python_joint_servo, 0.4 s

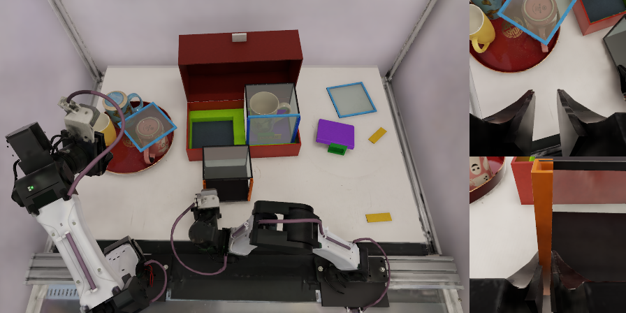R joints 83 132 60 61 76 13, 220 117 49, 99 12 -4, 12 -99 -6, 7. L joints 32 52 75 -65 36 29, 212 338 306, 80 -21 -57, -26 -97 -1, 26. Camera -174 9 981, 49 2 -87, 1 -100 -1
right.servo_j([1.440, 2.297, 1.050, 1.072, 1.322, 0.227])
right.gripper.move(0.007)
left.servo_j([0.555, 0.901, 1.307, -1.129, 0.631, 0.511])
left.gripper.move(0.026)

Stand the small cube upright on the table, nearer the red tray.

right.servo_j([1.443, 2.315, 1.028, 1.072, 1.307, 0.224])
right.gripper.move(0.000)
